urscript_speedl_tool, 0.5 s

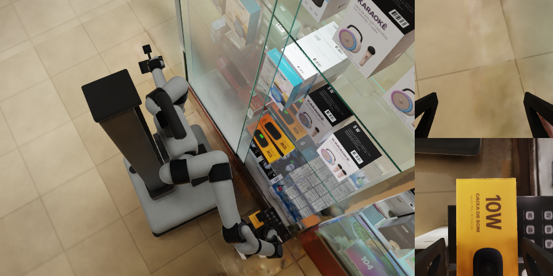R 264 1766 175, -24 89 40, 87 2 49, 78. L -319 1753 1075, -19 82 54, 94 0 33, 89. Base. Camera 1554, 0 94 34, 100 0 0

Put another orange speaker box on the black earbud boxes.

speedl(in_tool([0.171, 0.042, -0.148, -0.02, -0.06, 0.00]), a=5) # right
rq_move(62) # right
speedl(in_tool([0.000, 0.000, 0.000, 0.00, 0.00, 0.00]), a=5) # left
rq_move(3) # left
set_base([0.000, 0.000, 0.000])
